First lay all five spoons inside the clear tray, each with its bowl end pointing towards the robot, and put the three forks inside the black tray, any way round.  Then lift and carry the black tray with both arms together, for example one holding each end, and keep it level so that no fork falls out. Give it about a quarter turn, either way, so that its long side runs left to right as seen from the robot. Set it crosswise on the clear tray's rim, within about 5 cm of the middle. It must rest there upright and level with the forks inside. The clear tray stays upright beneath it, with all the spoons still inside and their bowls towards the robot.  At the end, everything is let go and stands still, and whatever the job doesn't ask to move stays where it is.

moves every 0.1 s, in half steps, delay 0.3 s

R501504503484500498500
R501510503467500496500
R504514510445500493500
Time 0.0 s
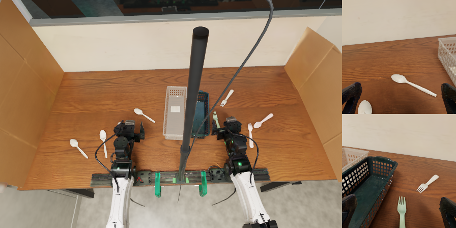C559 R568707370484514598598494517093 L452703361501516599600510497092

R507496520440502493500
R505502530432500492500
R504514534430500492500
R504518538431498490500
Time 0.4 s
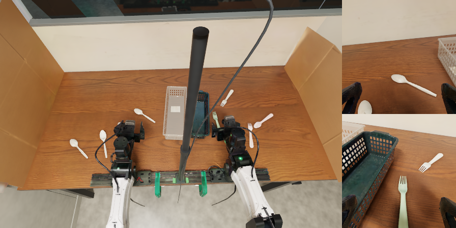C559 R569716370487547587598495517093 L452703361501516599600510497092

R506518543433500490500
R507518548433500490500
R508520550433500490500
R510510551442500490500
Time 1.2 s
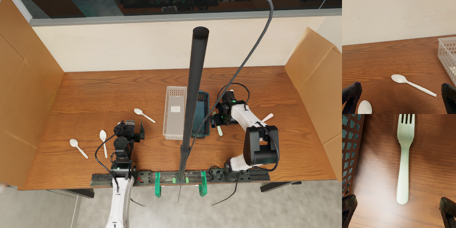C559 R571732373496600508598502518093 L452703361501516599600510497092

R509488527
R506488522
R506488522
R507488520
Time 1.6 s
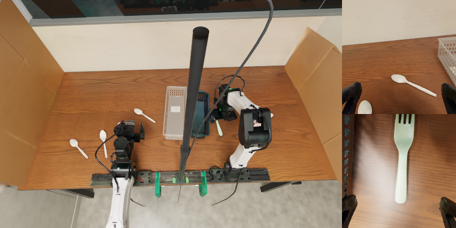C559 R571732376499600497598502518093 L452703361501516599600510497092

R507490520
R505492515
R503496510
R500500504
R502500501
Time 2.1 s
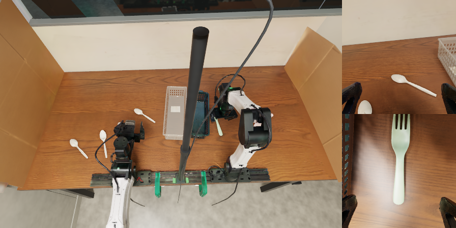C559 R572731378499600499598501518093 L452703361501516599600510497092

hold
hold
hold
hold
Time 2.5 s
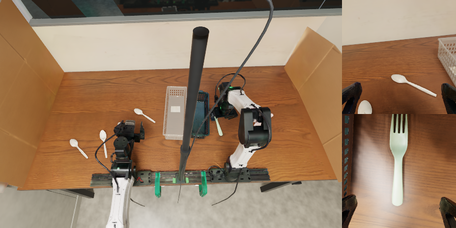C559 R572731379500600499598501517093 L452703361501516599600510497092

R499506497500500500460
R498510495500500500460
R499512491498500499464
R499518487498500499482
R498524482498500499492
R499526480
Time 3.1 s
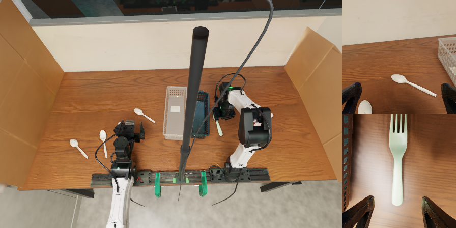C559 R572731379500600499598501517044 L452703361501516599600510497092

R498524478
R497524481
R497524480
R497524480
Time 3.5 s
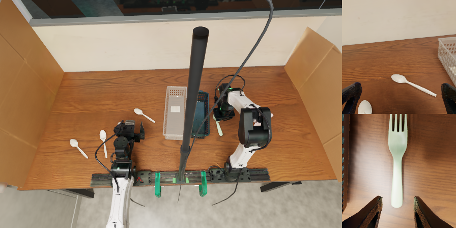C559 R572733378500600499598500517036 L452703361501516599600510497092

R497526480
R497524481
R497524481
R497526481
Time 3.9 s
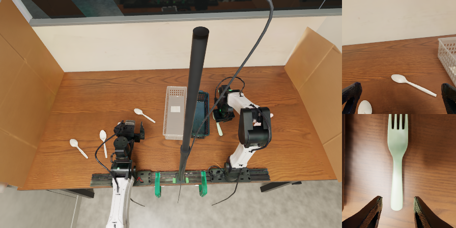C559 R572735378500600499598500517036 L452703361501516599600510497092

R497526481
R497528480
R497530481
R497530481
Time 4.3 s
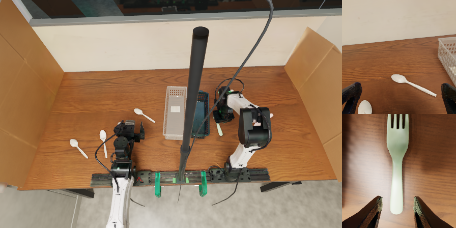C559 R572737377500600500598500517036 L452703361501516599600510497092

R497532481494502500500
R497532481
R497530480
R497530480
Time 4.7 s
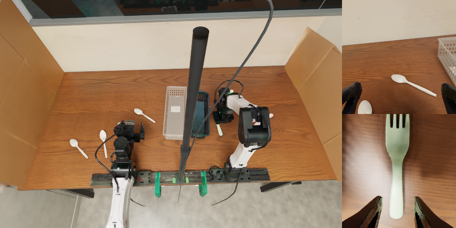C559 R572739377500600500598500517036 L452703361501516599600510497092

R498530482
R497528480
R497530480
R497530481
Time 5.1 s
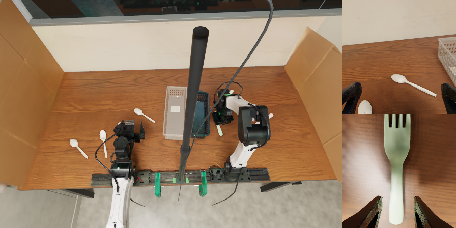C559 R572742377500600500599500517036 L452703361501516599600510497092

R497530481
R497530480
R497530480
R497528480
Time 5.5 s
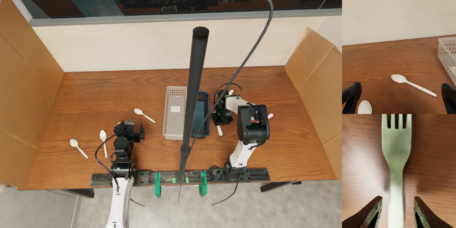C559 R572745377500600500599500517036 L452703361501516599600510497092

R498530478
R497530480
R500500500500500500500
hold
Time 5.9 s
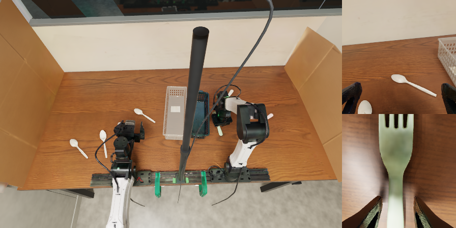C559 R572747377500600500599500517036 L452703361501516599600510497092

R500498500
hold
R499498502500500500464 L501506509490502515500
R499498502502500501464 L503512519480506529500
R499498504502500501485 L505516530466514553500
R500500500500500500485 L506500539461520571500
R500468500500500500485 L505496547459530581500
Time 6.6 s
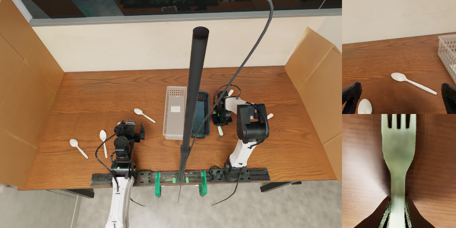C559 R572746378500600500599500517016 L453706362502521598599512496092

R500436500 L503498551459538583500
R494384509506504502490 L499504551459546583500
R491342518511506504490 L503504553458554578500
R461330528517512507490 L504502555460562574500
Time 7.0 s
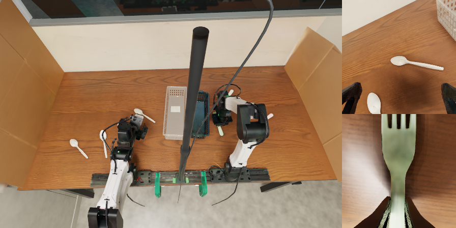C559 R572745376500600497599501517016 L455711368502549587590537476092

R431342528517516511490 L508504557459568570500
R382402522511524515490 L507502559460574562500
R343454515507530520490 L508504561460578557500
R341502506500534522490 L508506561459584548500
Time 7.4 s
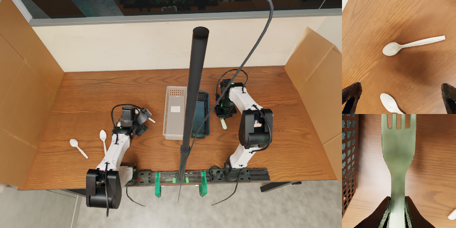C559 R570718378500600497599500514016 L456718375501578562556551435092

R354532500492538520490 L510508562458588541500
R394536501491534516490 L510510562459592533500
R420528501493530512490 L512512563457594526500
R452512500496520509490 L513514559461588517500
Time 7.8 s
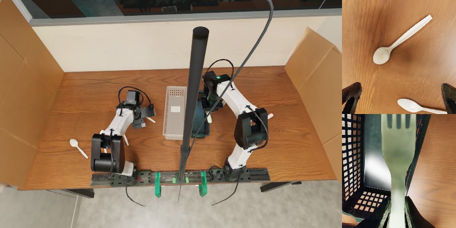C559 R546715380492600501600508506016 L457723383499594534513534407092

R471504502499514508490 L514514557466584510500
R482498502500508506490 L513510544475566503500
R485498500500504506490 L512506535484552498500
R485498500500502506490 L510502523493534497500
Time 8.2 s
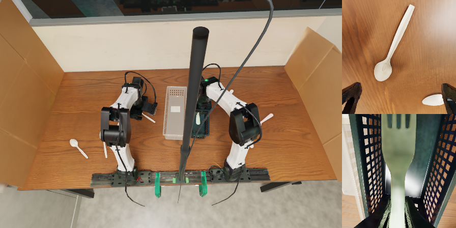C559 R538718380490599499599510494016 L457726390497600507470505405092

R485498500 L510498517500520496500
R487498501 L509498510501512496500
R492500499 L510498508501506496500
R494500500 L509498510501504496500
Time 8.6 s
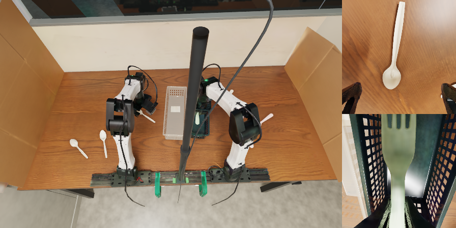C559 R537718381488599499599512493016 L458727394497600500451498413092

L510498508
L508498507
L505500504
hold
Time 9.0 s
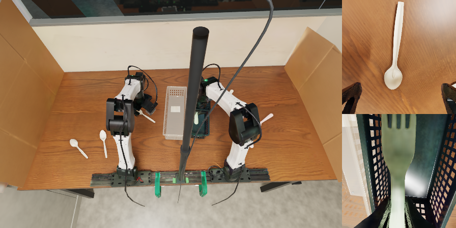C559 R536718381486599499599513492016 L458727394497600500450499414092

hold
hold
hold
R503526499 L503516499500502500460
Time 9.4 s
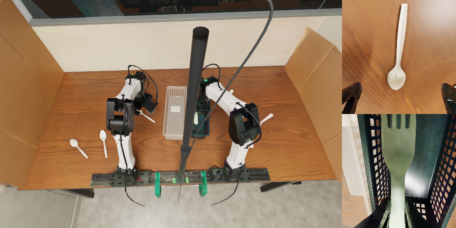C559 R536718380486599499599513493016 L459727395498600501449500414092

R503550499 L508534497498502499460
R507590488 L507546492497502501466
R514620475490500494490 L507556483494502500484
R516620472488500493490 L503556482493502502492
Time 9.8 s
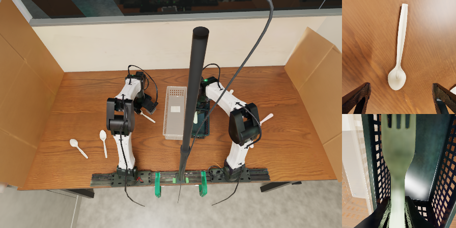C559 R534719383484599504598516493016 L460728396499600502448501414053

R516606470490500494490 L502554484
R515576474491500494490 L500552483
R514556475491500494490 L498552482
R513536477493500495490 L496546483
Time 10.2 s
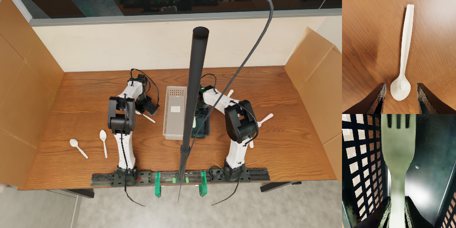C559 R534735383485599503599516493016 L461734396499600501447501415037

R513524479493500495490 L496542483
R513518477493500495490 L496534483
R513516479493500495490 L498526484
R513516479493500495490 L498520484
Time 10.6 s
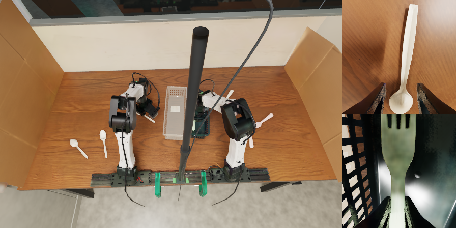C559 R535741383485599502599515493016 L461741396499600501447500415037

R513516479493500495490 L497516486
R511514483495500496490 L497516486
R506510490 L497516486
R504504495 L497516486
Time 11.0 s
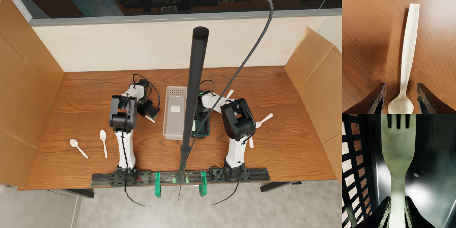C559 R535742382485599501599515493016 L461742396499600501447500415037

L496512488
L498506493
L497502497
hold
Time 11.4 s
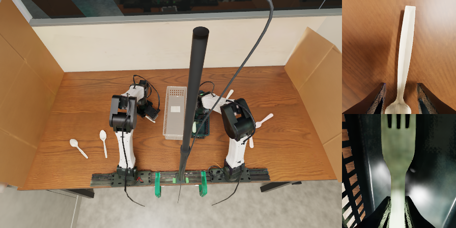C559 R536743380486599499599514493016 L461744394499600500447499415037

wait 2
L497504501
L497510501
L498516499
L499520497
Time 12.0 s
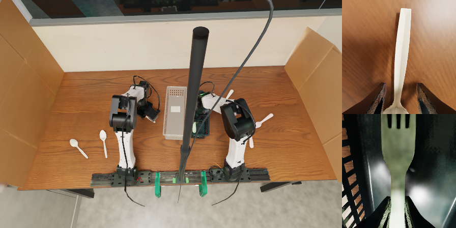C559 R536743380486599499599514493016 L461744394499600499447498415037

L500500500500500500500
hold
L500498500
hold
L500496500
L500494500
L498492499
L498490499
L498488499
L499486502
L499484502
L499484502
R500500500500500500514 L499484502502500501464
R500500500500500500509 L499484502502500501464
R500472500500500500506 L499482502503500499489
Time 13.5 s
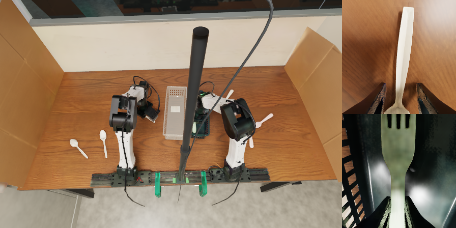C559 R536743380486599499599514493016 L461745394499600500447499415036

R500442500 L500482506504500500492
R498392506503502499500 L504454506504490500492
R490344526514502503500 L507426505504482501492
R518332531519502506500 L514376514510468502492
